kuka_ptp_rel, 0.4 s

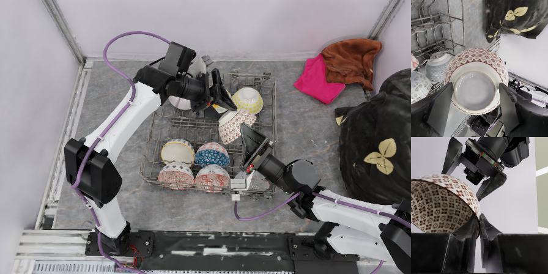R joints 47 65 17 61 -6 -102, 253 -52 291, 57 79 22, -31 -4 95, 5. L joints -28 103 101 -48 40 -45, 320 -6 276, 13 -80 -59, -3 -60 80, 61. Camera -143 26 978, 48 2 -88, 2 -100 -2

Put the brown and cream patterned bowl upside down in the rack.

R: PTP_REL {A1 -0.03, A2 0.02, A3 0.13, A4 0.30, A5 -0.09, A6 0.14}
R: GRIP(0.0)
L: PTP_REL {A1 0.43, A2 0.27, A3 0.96, A4 -0.98, A5 0.27, A6 0.43}
L: GRIP(21.5)
